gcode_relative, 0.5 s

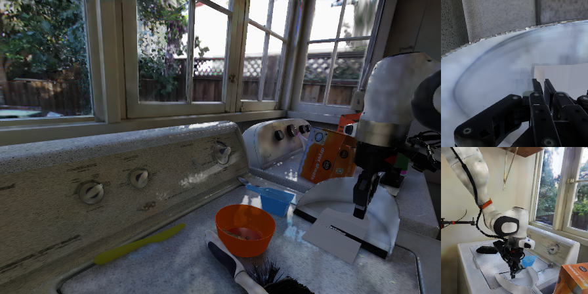R 508 122 39, -1 -1 -100, -17 99 0, 9. Camera 345 668 300, 78 -57 -26, -58 -81 7

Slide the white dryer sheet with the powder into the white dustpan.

G91 G1 X4.2 Y-34.6 Z3.1 A0.0 B-0.2 C0.1 S0.0
